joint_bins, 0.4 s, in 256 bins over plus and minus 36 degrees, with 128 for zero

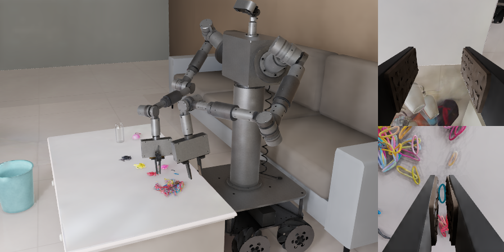R joints 151 -119 -88 -34 10 79 -48, 458 44 47, 1 15 -99, 99 -12 -1, 6. L joints 50 67 -42 -99 -61 95 21, 378 339 159, -13 11 -99, -99 -7 13, 40. Camera 895 1678 897, -32 -88 -34, -94 34 0

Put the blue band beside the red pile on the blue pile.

129 128 128 126 128 131 127 3 128 128 128 128 128 128 128 129
